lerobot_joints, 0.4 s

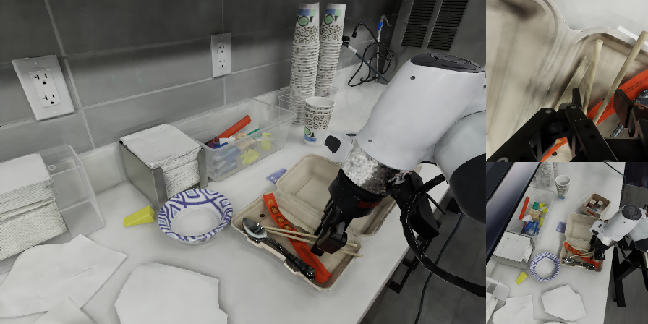R joints 11 2 3 -155 -8 172 9, 458 121 31, 25 5 -97, -20 98 0, 39. Camera 393 495 431, 45 -71 -54, -84 -54 1
{"j1.pos": 10.5, "j2.pos": 2.0, "j3.pos": 3.0, "j4.pos": -155.1, "j5.pos": -8.1, "j6.pos": 172.4, "j7.pos": 9.4, "grip.pos": 44}

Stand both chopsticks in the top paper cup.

{"j1.pos": 10.3, "j2.pos": 2.4, "j3.pos": 3.0, "j4.pos": -154.6, "j5.pos": -8.2, "j6.pos": 172.1, "j7.pos": 9.3, "grip.pos": 43}
